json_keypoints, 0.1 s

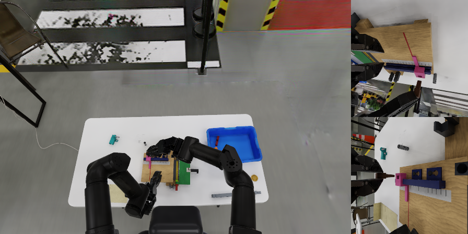R 493 160 126, 2 73 -68, -100 3 0, 13. L 376 98 80, 79 -27 -56, 59 4 81, 21. Camera 55 -30 1339, 49 2 -87, 1 -100 -2
{"right": {"points": [490.6, 72.3, 207.6, 510.0, 159.8, 126.0, 476.6, 160.7, 125.9]}, "left": {"points": [282.2, 130.5, 146.6, 388.7, 99.3, 96.4, 364.3, 97.6, 62.8]}}

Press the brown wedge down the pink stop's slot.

{"right": {"points": [488.5, 72.8, 202.7, 500.9, 160.2, 120.8, 480.9, 160.8, 120.8]}, "left": {"points": [282.1, 129.2, 146.1, 388.8, 97.5, 96.5, 363.9, 95.8, 62.2]}}
